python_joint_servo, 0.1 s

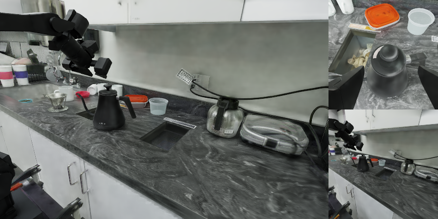R joints 12 82 88 -47 -1 0, 392 85 245, 74 17 -65, 22 -98 -1, 66. Camera -42 -482 357, 82 46 -34, 51 -86 7
arm.servo_j([0.205, 1.430, 1.535, -0.818, -0.018, 0.000])
arm.gripper.move(0.066)

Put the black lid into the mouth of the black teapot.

arm.servo_j([0.206, 1.424, 1.538, -0.826, -0.018, -0.005])
